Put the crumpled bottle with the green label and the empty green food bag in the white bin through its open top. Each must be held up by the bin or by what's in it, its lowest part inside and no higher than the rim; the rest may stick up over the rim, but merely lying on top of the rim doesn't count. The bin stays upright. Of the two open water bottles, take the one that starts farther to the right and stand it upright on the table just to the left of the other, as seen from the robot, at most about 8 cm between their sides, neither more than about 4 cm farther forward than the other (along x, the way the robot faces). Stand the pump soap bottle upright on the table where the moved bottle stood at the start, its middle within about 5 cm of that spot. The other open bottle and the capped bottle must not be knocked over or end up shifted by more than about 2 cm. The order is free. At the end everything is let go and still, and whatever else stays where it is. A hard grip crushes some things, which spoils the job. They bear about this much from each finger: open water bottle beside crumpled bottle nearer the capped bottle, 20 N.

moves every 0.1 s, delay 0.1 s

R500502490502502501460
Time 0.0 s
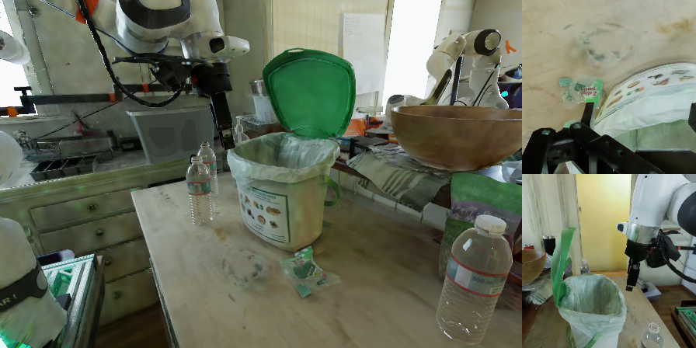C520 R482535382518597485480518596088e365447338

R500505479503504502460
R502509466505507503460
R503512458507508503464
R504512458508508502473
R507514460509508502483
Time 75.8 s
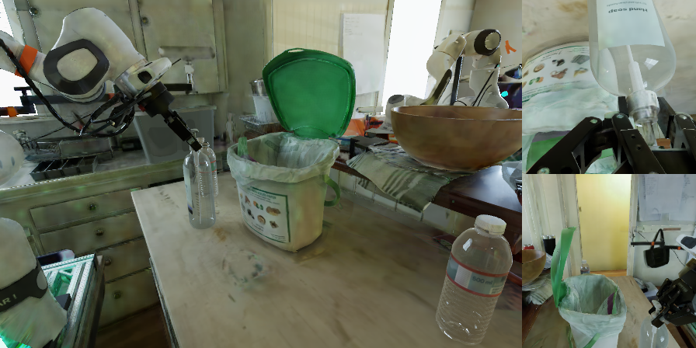C520 R457539413553583518468500595033e326468337

R499502496
R499502497
R500502498
hold
hold
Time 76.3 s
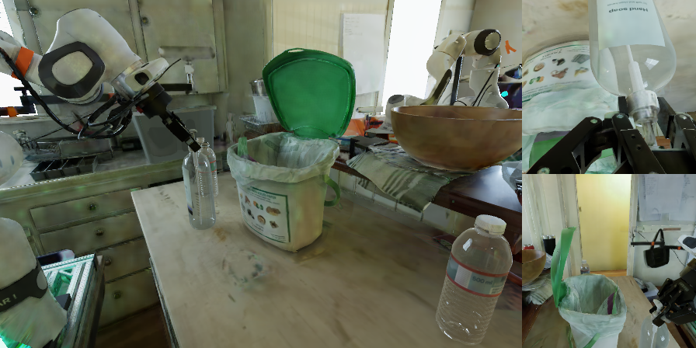C520 R457539412554582519467500594033e325470336

hold
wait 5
R501502500499501501530
R501502500499501501530
R501502500499501501530
R501500501500501501522
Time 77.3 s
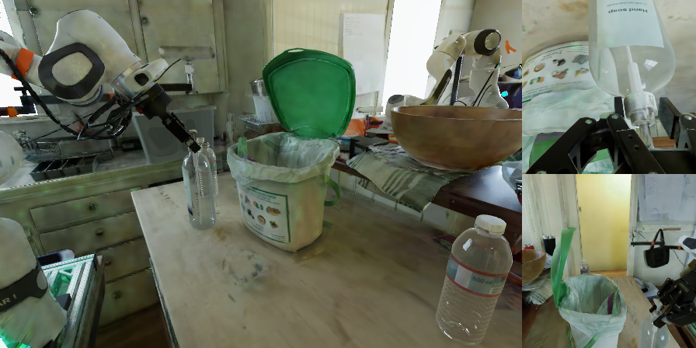C520 R457540412554582518467501594049e324470336

R501497502501501500513
R501496502
R501496503
R501496503
R501496503
R500496502
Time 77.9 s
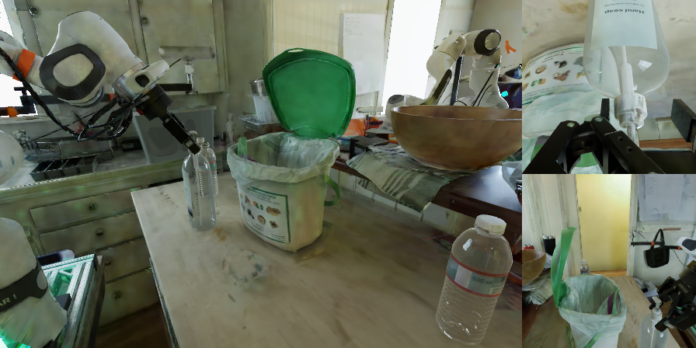C520 R457540412554582518467501594062e325469337

R500498501
hold
hold
R495492499
R490485497
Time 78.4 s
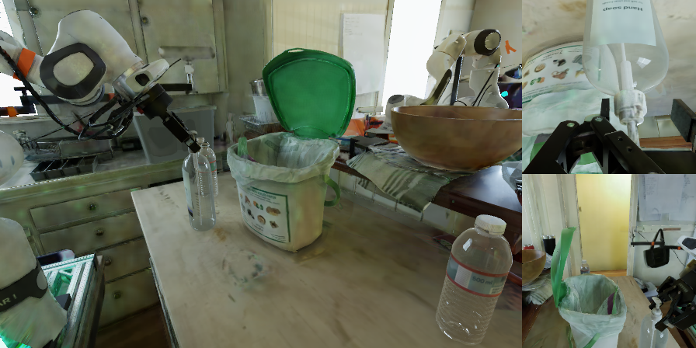C520 R457539413555582519468500595062e324470336

R482474494
R474465490
R470461488
R469461486
R472468486
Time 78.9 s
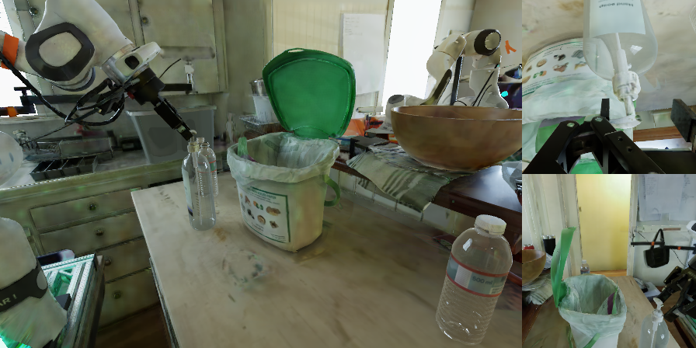C520 R451528412554582520468498595062e319477333

R477475486
R484486488
R489494490
R493499492
R494501493
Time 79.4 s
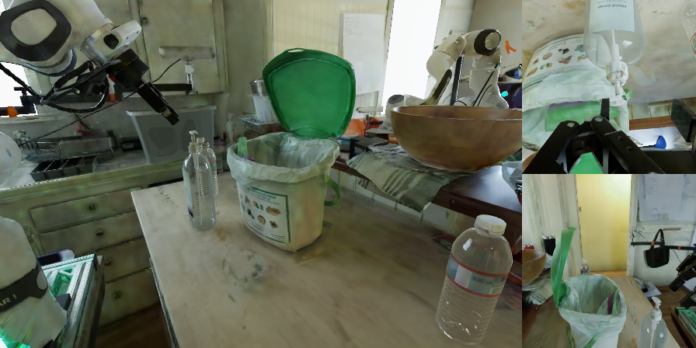C520 R447522410555581520468498595062e314484328

R494502493
R494502494
R495501495
R496501497
R498501498
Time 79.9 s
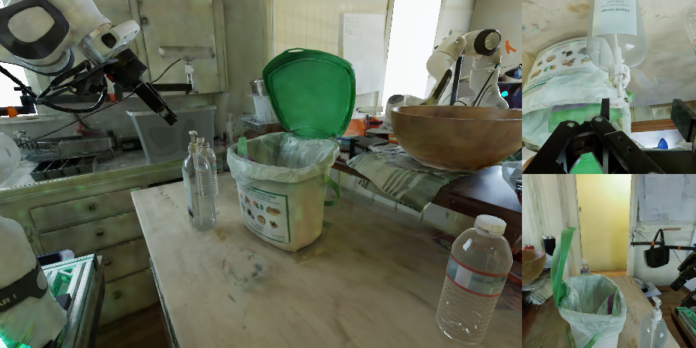C520 R446522409554582519468500595062e314484327

R499501498
R501502498
R501502498
R501502499
hold
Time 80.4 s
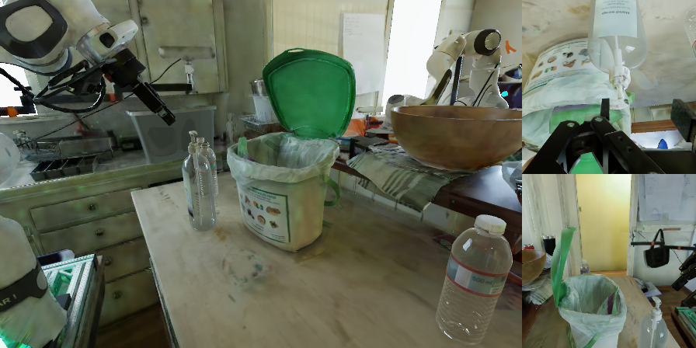C520 R445522408554582518468500595062e314485326

hold
hold
hold
hold
hold
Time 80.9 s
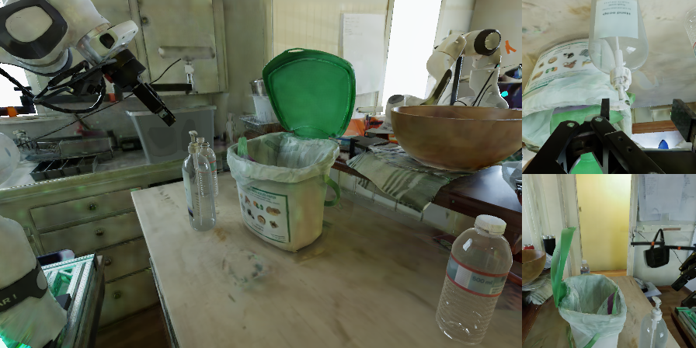C520 R445522408554582518468500595062e314485326

hold
hold
hold
hold
hold
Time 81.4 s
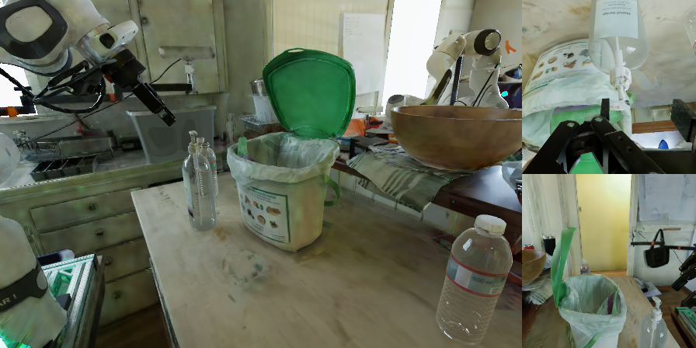C520 R445522408554582518468500595062e314485326

hold
hold
hold
hold
hold
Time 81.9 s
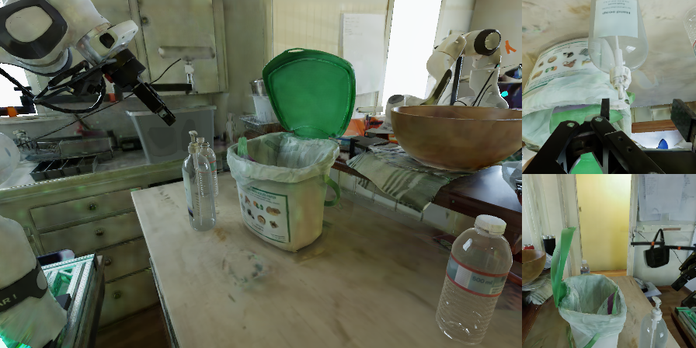C520 R445522408554582519468500595062e314485326

done
